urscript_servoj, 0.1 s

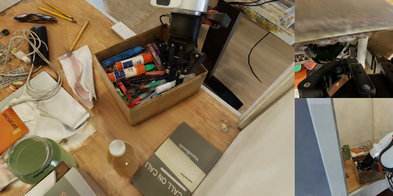R joints -26 38 36 -138 -13 204 12, 592 193 81, 52 43 -74, -12 89 44, 23. Camera 835 373 572, -28 -34 -89, -77 64 0
servoj([-0.4619, 0.6555, 0.6261, -2.4117, -0.2220, 3.5660, 0.2047])
rq_move(187)

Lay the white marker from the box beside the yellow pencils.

rq_move(194)
